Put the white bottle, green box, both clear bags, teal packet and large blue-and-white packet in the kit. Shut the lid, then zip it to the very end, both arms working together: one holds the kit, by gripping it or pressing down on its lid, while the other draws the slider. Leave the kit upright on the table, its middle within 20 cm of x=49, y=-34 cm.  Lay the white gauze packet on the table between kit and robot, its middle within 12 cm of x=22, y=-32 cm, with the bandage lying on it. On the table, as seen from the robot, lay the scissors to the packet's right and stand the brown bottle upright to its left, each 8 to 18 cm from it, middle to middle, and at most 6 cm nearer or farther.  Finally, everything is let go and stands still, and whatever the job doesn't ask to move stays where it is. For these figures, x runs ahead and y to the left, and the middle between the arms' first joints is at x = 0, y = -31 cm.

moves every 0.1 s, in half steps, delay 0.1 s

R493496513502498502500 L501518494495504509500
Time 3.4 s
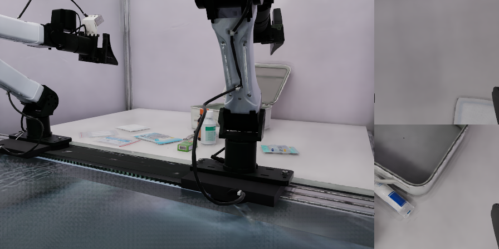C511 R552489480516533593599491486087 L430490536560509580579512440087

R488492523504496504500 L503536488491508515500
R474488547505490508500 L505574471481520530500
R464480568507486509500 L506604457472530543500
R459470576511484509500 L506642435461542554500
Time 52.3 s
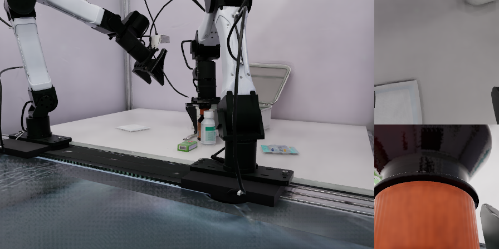C511 R520546473503600492599498514070 L477509530567562541551501414085

R499506510
R499506508
R499506506
R500504504
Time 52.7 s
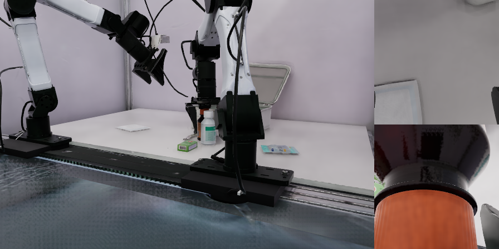C511 R520546474503600493599498514070 L477509530567562541551501414085

hold
hold
hold
R500498500500500500460
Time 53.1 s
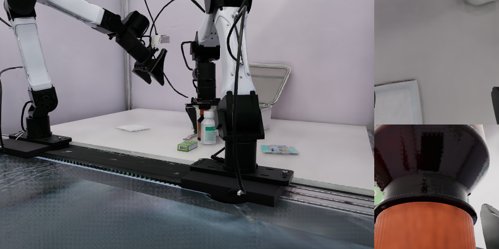C511 R520547474503600494599498514070 L477509530567562541551501414085

R500498498498500500460
R500498500498500500460
R500498500500500500460
R500498500500500500460
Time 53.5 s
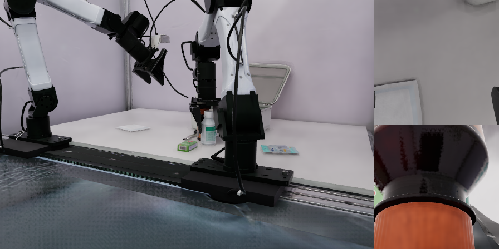C511 R520547474503600494599498514044 L477509530567562541551501414085

R500498500500500500460
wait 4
R500492500
R500486500
R500476500
R500468500
R498462502
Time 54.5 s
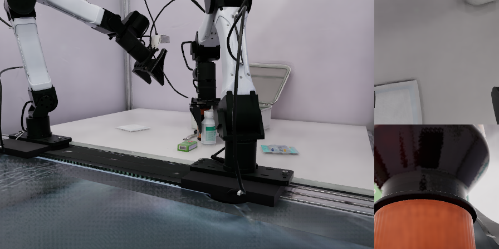C511 R520546474503600492599498514044 L477509530567562541551501414085

R498460504
R498468504
R498472504
R498476504
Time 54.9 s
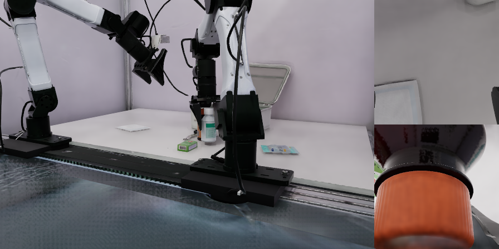C511 R520544473503600491599498514044 L477509530567562541551501414085

R499476506
R499476508
R499478508
R499480508
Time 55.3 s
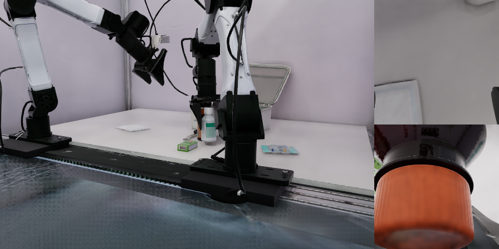C511 R520543473504600491599498514044 L477509530567562541551501414085

R498484504
R498486502
R500488502
R500494502
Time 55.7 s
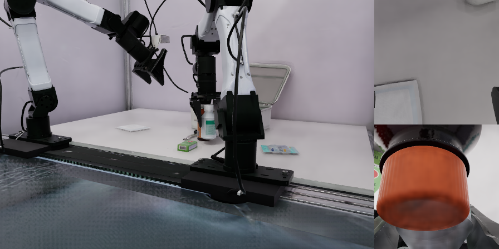C511 R520541474503600493599498514044 L477509530567562541551501414085

hold
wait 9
R505490493498500496490
R513478489495500492490
R541450488502502478490
